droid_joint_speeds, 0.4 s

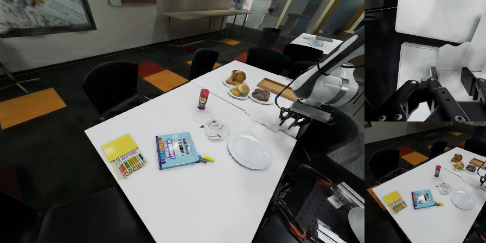R joints -28 31 -9 -137 22 167 13, 313 360 17, -1 0 -100, -31 95 0, 39. Camera -480 310 518, 46 54 -71, 81 -59 7

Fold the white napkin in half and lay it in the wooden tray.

[0.00, 0.00, 0.00, 0.00, 0.02, 0.01, 0.00, 1.00]
